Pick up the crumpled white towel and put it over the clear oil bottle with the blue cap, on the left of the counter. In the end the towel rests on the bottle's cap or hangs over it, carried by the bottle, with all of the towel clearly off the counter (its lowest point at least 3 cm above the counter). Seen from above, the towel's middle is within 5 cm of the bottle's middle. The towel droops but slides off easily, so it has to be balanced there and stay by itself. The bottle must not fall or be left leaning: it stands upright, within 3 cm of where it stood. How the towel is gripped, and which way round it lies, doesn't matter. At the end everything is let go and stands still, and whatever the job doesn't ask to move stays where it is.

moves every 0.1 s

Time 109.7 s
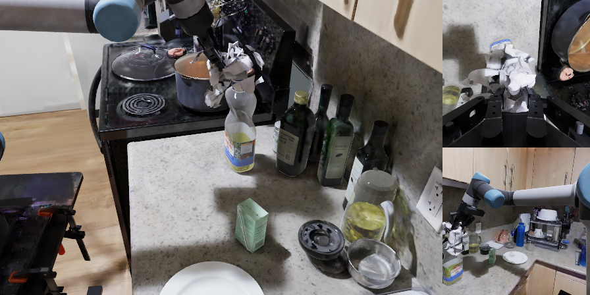C537 R496598467541588523486481597029

R494497499
R495496499
R496493500
R496490500
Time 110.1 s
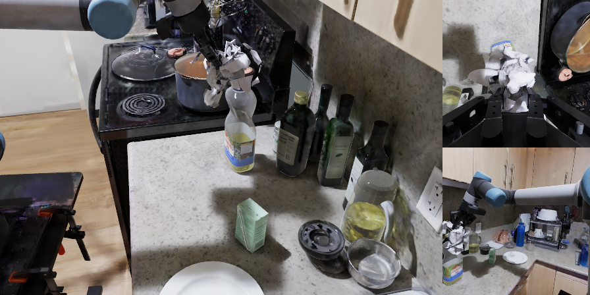C537 R495597467541588523486481597029

R498486500
R498484500
R500488500
R500494500
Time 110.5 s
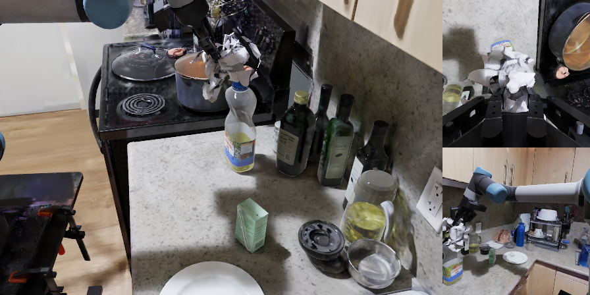C537 R494592466541588523486481597029

hold
hold
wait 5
R497499500
R493497499
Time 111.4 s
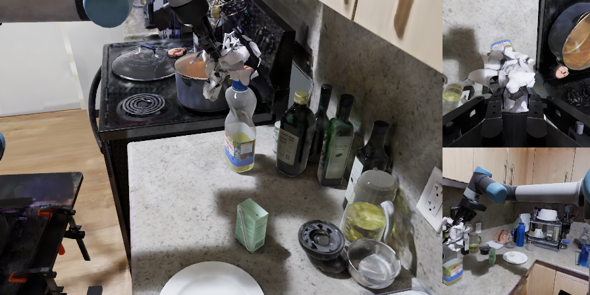C537 R494592466541588523486481597029

R488493497
R485492496
R484491495496491504490
R483492495492481507490
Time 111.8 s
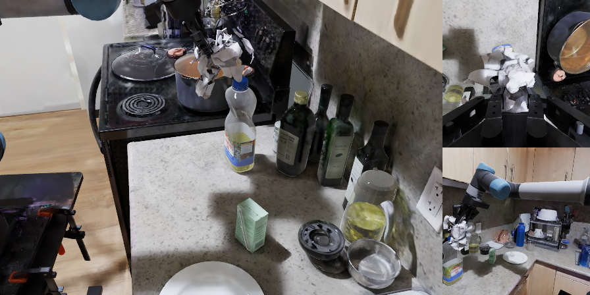C537 R488589465537590523481484597029

R483491494489471510490
R483493494488468510490
R483494493487467511490
R483496492487467511490
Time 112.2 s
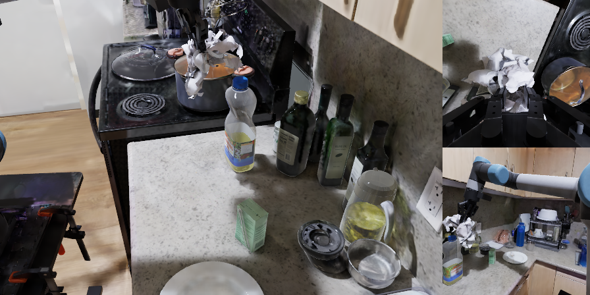C537 R482586463517597519446493584028

R483497491487467511490
R483499491487466511490
R484500491486466511490
R484501491486466511490
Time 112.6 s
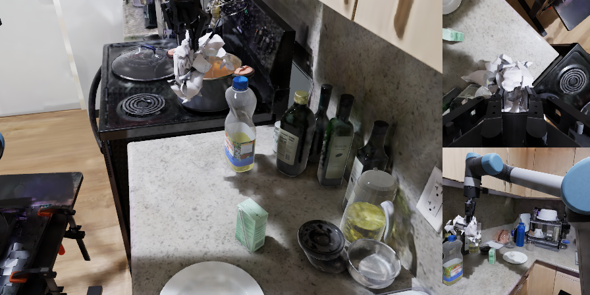C537 R476585459498600505417495555028

R484501490487467511490
R484502490487467511490
R486502491488470510490
R487502492489472509490
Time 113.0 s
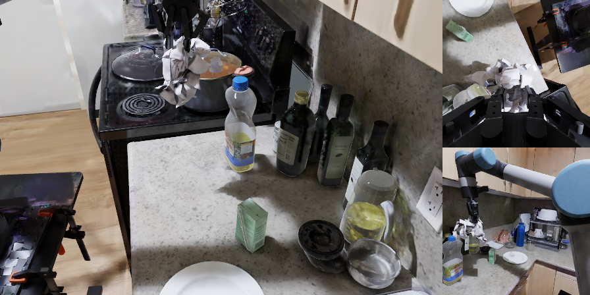C537 R471585455487598488403490524028

R489502493491477508490
R491502494492479507490
R495501497495488504490
R498501500498495502490
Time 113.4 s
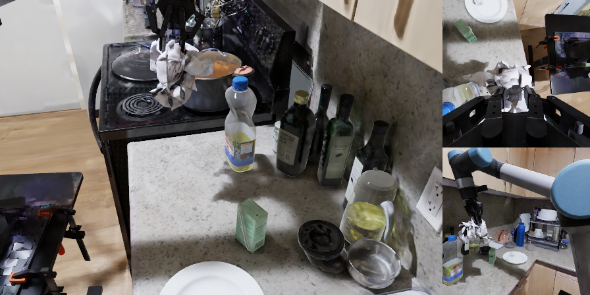C537 R468585453484595474401483500028

R500501501
R500502502
hold
hold
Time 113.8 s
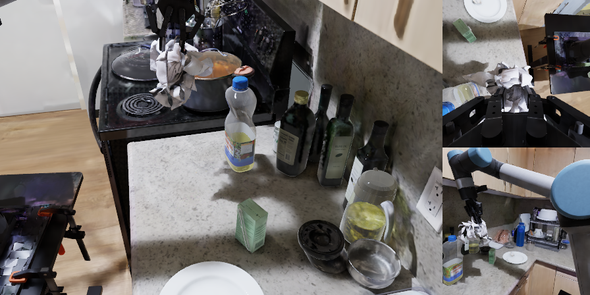C537 R468585453483595474401483500028

hold
hold
hold
hold
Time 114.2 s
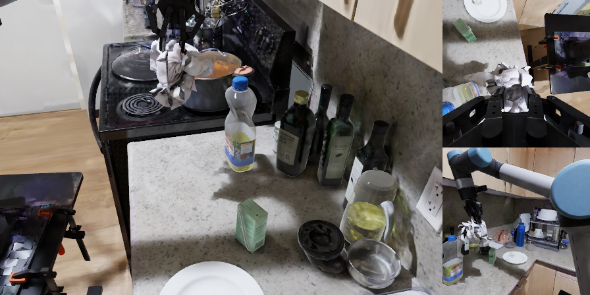C537 R468585453483595474402483500028

hold
hold
hold
R507500494500490499490
R513500489499481499490
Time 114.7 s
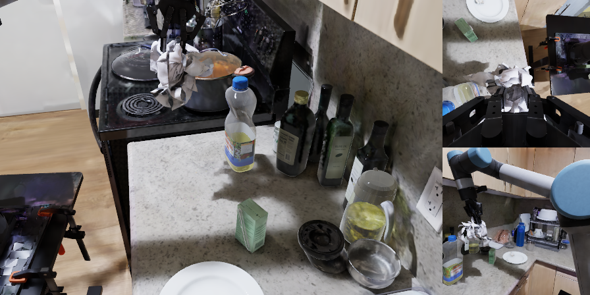C537 R469586452485595473402483494028

R521500482499468499490
R525500478499463499490
R529499476499458498490
R530499476499458498490
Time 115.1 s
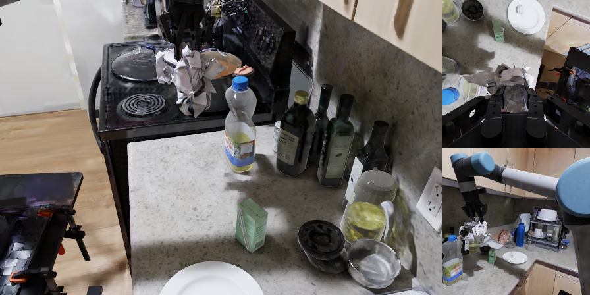C537 R479587445501595469415484450028

R531498480499458498490
R532498482499458498490
R534498487499458498490
R535498489499457498490
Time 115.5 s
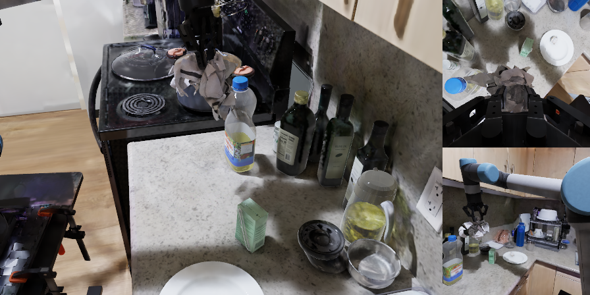C537 R489587440517594472447485417028

R536499493499458498490
R536499496499458498490
R532499498499466498490
R529499499499473499490
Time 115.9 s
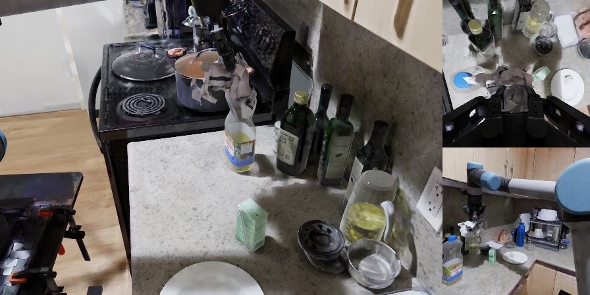C537 R503587439532594484498484401028

R523499498500486499490
R521499498500494500490
R512499498
R506498498
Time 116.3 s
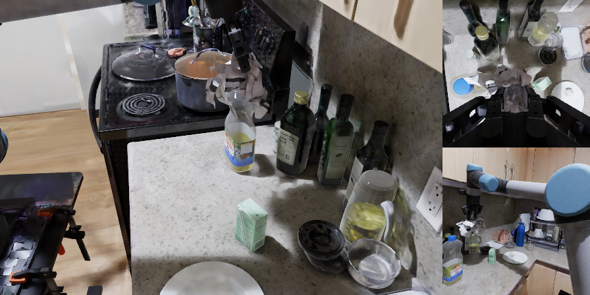C537 R510588439533594487507484402028

R500498498
R500498498
R500498499
R500498499
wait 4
R502499506500500498490
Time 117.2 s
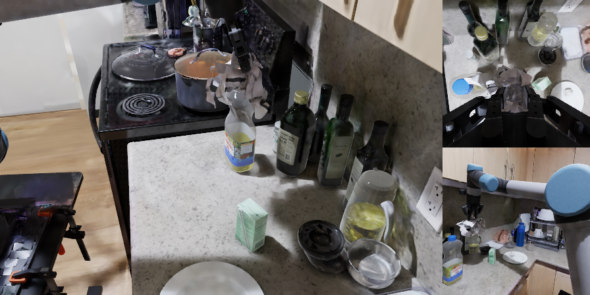C537 R510587439533593487507484402028

R504499513500500496490
R506500522501499494490
R507501527501499493490
R506502530501499493490
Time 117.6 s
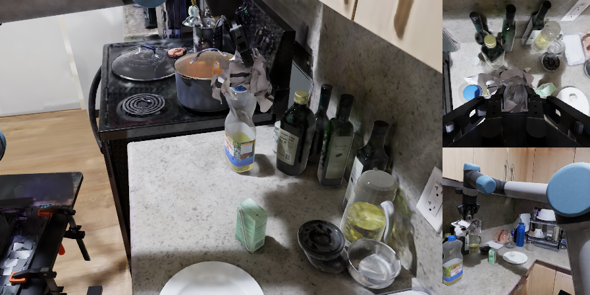C537 R512587445539591488506484401028

R504503531501499493490
R501505531500499495490
R500506531500500497490
R499505528
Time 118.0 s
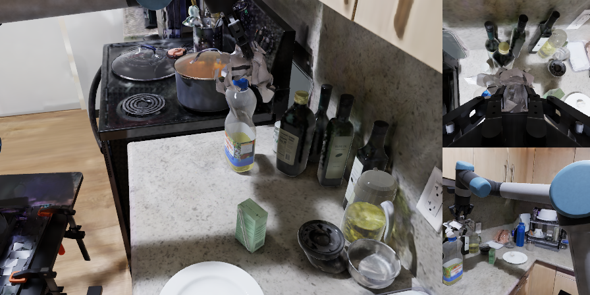C537 R513587457546588489506484401028

R500505526
R500505522
R500505519
R500504511
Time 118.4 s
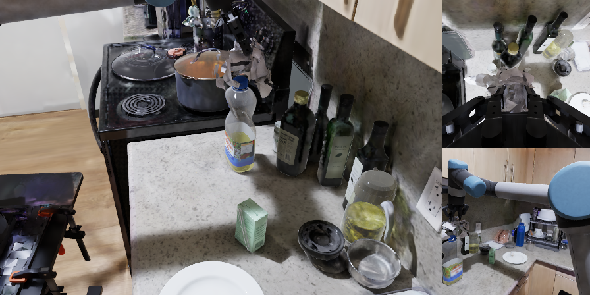C537 R512588463546588489505485401028

R500503506
R500503502
R500504502
R500504502
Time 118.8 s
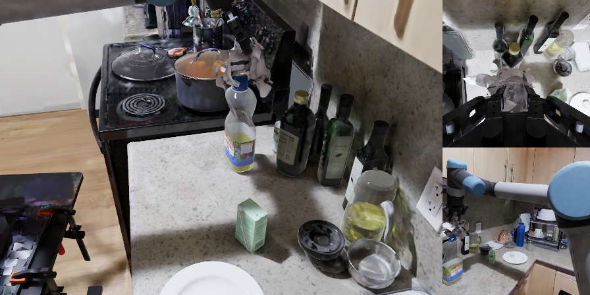C537 R512588464546588489505484401028

R500503502
R500502501
hold
hold
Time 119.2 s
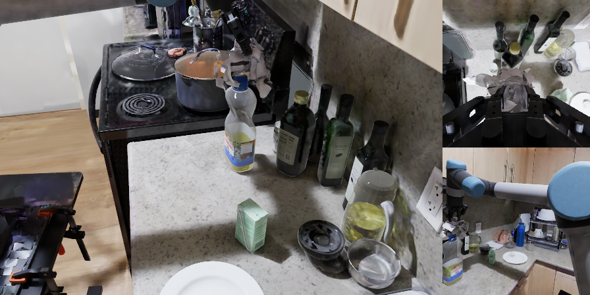C537 R512589464546588489505484401028

hold
hold
hold
hold
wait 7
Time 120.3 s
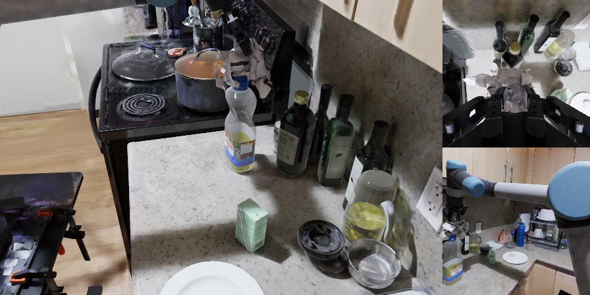C537 R512589464546588489505484401028

hold
hold
hold
hold
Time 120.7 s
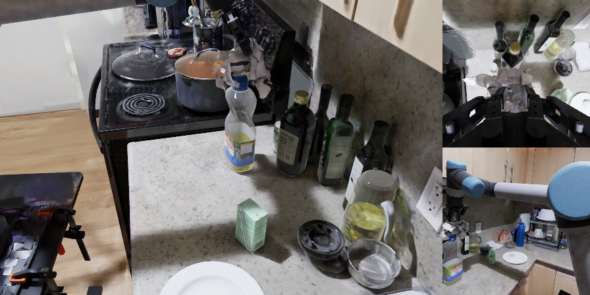C537 R512589464546588489505484401028

hold
hold
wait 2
R500501500
R499502500
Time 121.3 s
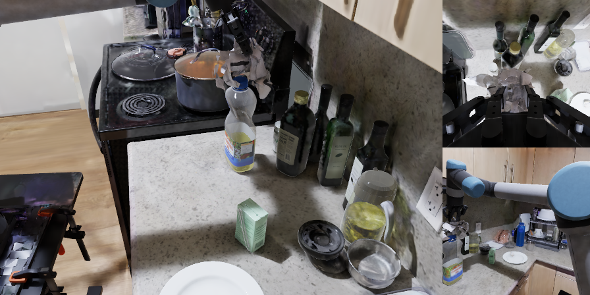C537 R512589464545588488505484401028

R498502500
R498502500
R498500500
R500500500
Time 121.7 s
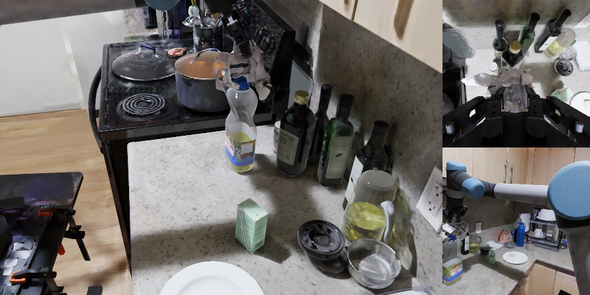C537 R512590465545588488506484401028

hold
hold
hold
hold
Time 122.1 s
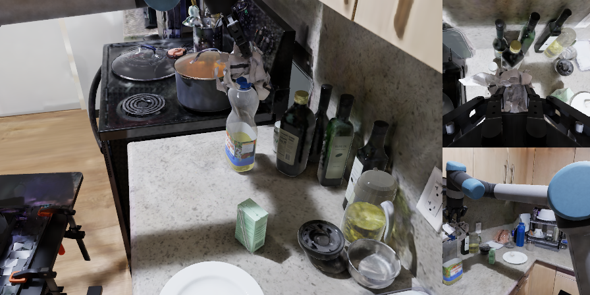C537 R512591465545588488506484401028

hold
hold
hold
hold
hold
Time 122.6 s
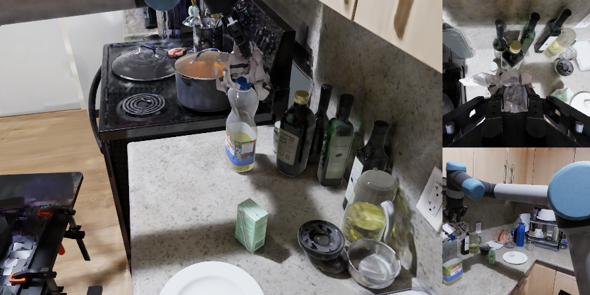C537 R512590465545588488506484401028

hold
hold
hold
hold
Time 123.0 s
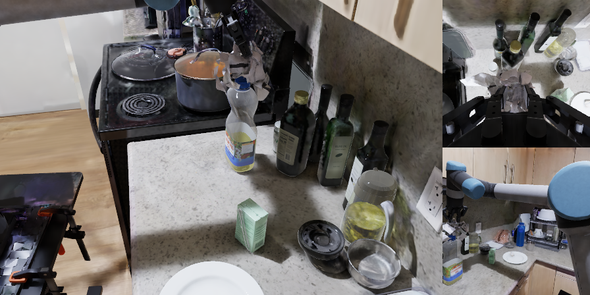C537 R512590465545588488506484401028

hold
hold
hold
hold
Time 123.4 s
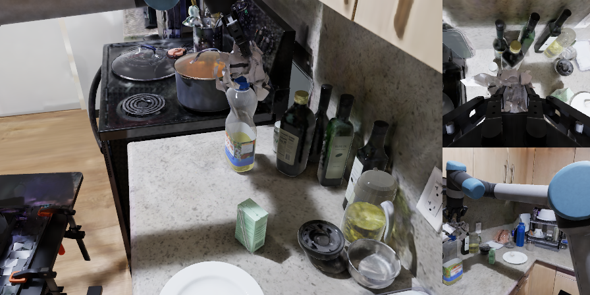C537 R512590465545588488506484401028

hold
hold
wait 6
R499501500
R498501499
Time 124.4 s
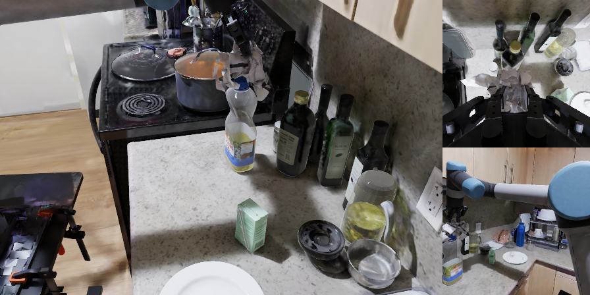C537 R512590465546588489505484401028

R497501499
R498501499
R499501499
R498502499
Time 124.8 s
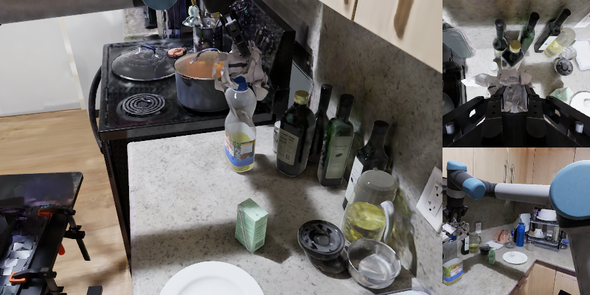C537 R511590464546588489505484401028

R498502499
R497502499
R498502499
R498502499
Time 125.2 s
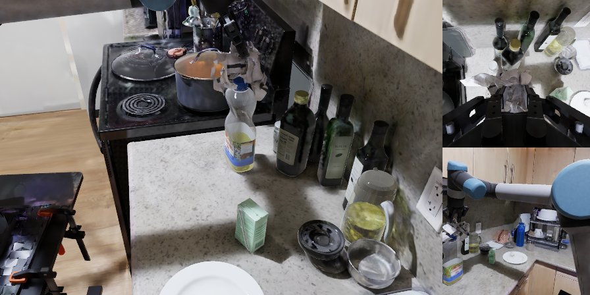C537 R510590464546588489505484401028

R498502499
R498502499
R498503499
R498503499
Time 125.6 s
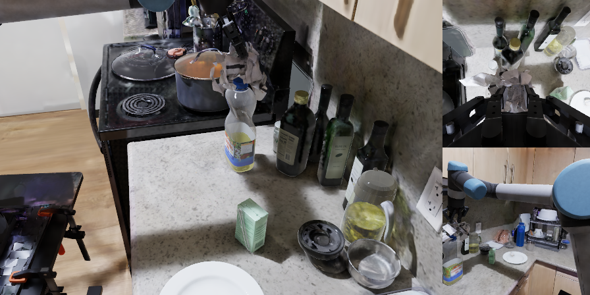C537 R510591464546588489505484401028

R498503499
R498503499
R499502499
R500502500
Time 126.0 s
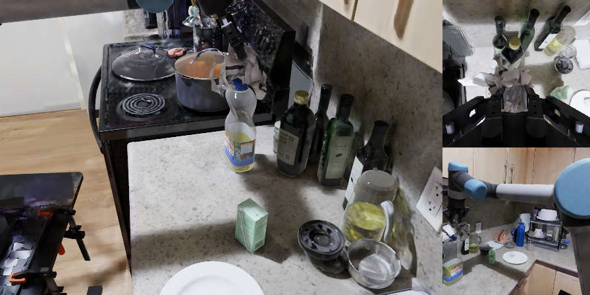C537 R509591464546588489505484401028

hold
hold
hold
hold
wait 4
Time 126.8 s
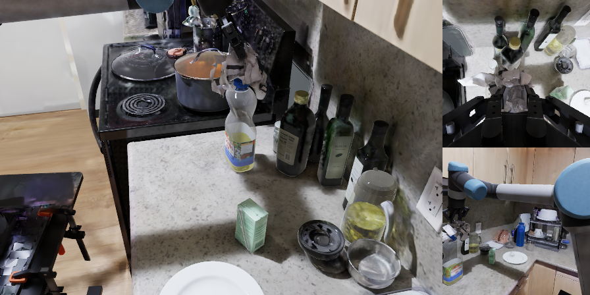C537 R509591464546588489505484401027

hold
hold
hold
hold
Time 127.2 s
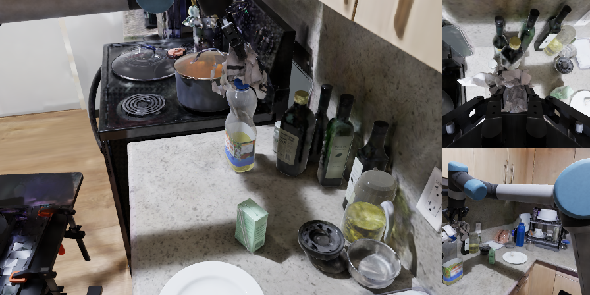C537 R509591464546588489505484401027

hold
hold
hold
hold
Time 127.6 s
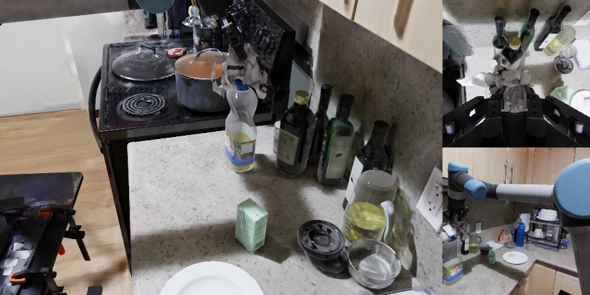C537 R509591464546588489505484401027

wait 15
R499501500
R498501499
R498501499
R498500500
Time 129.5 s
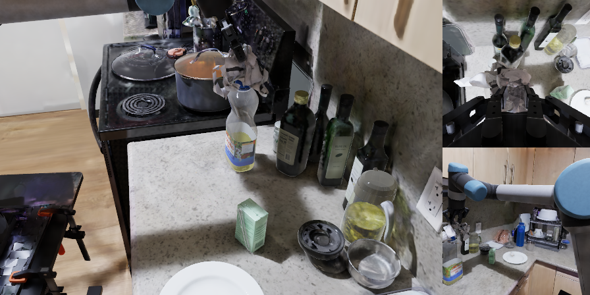C537 R509592464545588488506484401027

R498500500
R497500500
R497498500
R500500500
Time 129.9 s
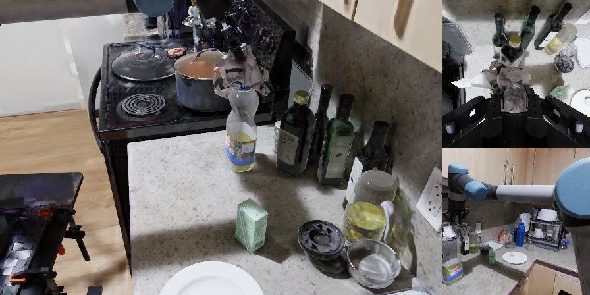C537 R508593464545588488506484401027

hold
hold
R498498500
R498498500
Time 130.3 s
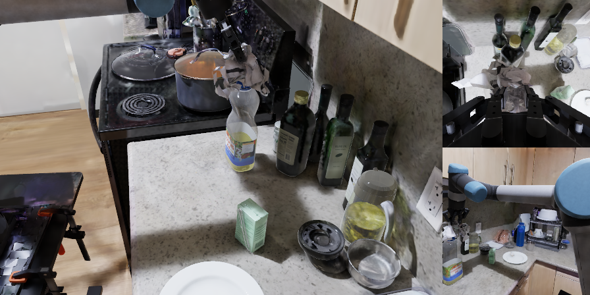C537 R509593464546588488506484401027

R498497500
R499497500
R499497500
R499497500
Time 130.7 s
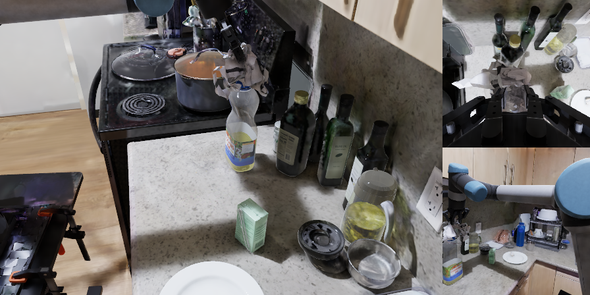C537 R509593464545588488506484401026

R499498500
R499498500
R499498500
R500498500
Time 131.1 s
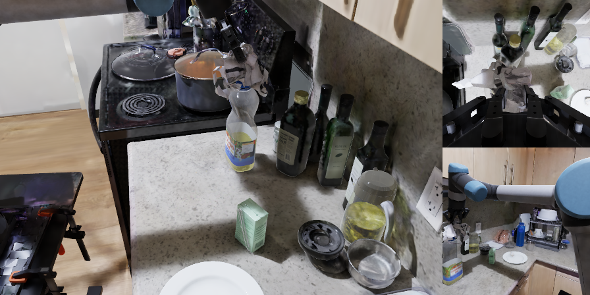C537 R508593464545588488506484401026

hold
hold
hold
hold
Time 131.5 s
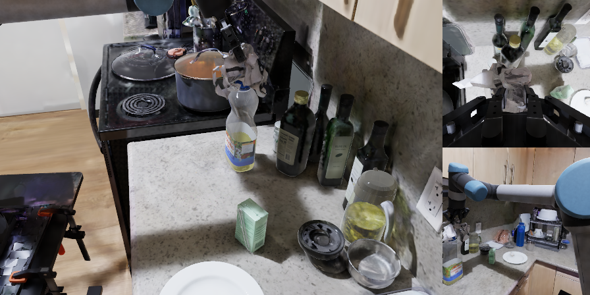C537 R508592464545588488506484401026

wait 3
R499500500
R498499500
R497499500
R498500500
R497501500
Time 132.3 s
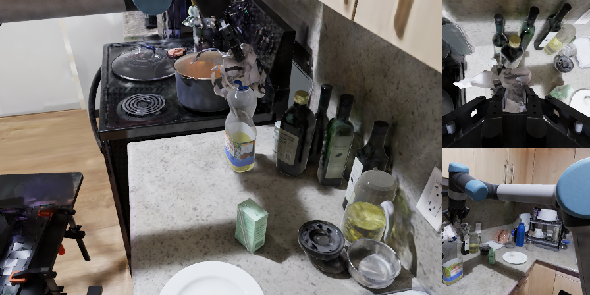C537 R508592464546588488505484401026

R497501500
R496500500
R497500500
R497500500
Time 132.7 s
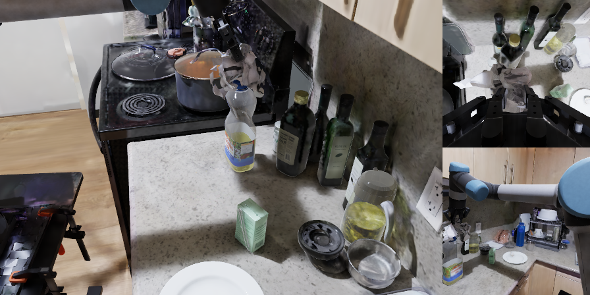C537 R507592463546588489505484401026

R497501500
R497501500
R497501500
R498501501
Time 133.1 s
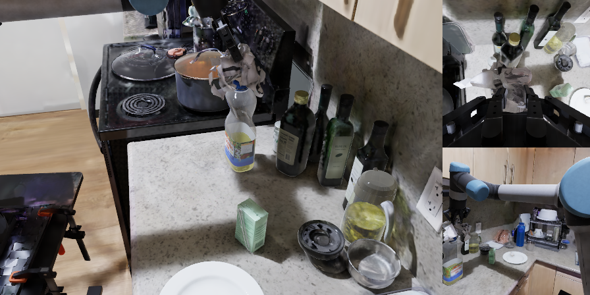C537 R506592463545588488505484401026

hold
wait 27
R500501500500499499490
R500502500
R500503500
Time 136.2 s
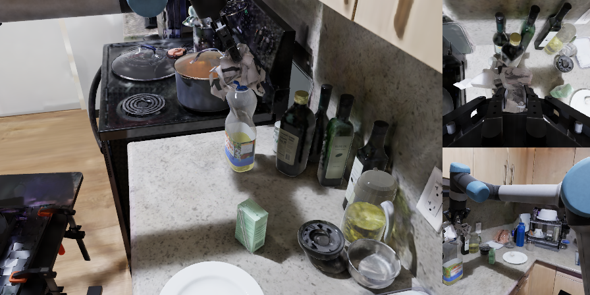C537 R506592464546588489506484401026

R500503500
R500500500
hold
hold
